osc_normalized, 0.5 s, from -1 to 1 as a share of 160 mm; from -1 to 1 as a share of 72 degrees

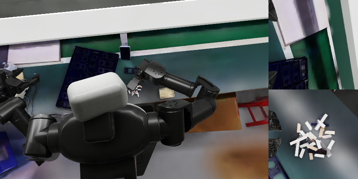R 306 -181 53, 0 0 -100, 67 74 1, 12. L 376 446 249, 74 -31 -60, -38 -92 1, 92. Camera 15 -100 1197, 20 -2 -98, -11 -99 0

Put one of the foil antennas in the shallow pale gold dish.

[0.020, 0.024, -0.034, -0.003, -0.002, 0.124, 0.76, 0.000, 0.000, 0.000, 0.000, 0.000, 0.000, -1.00]
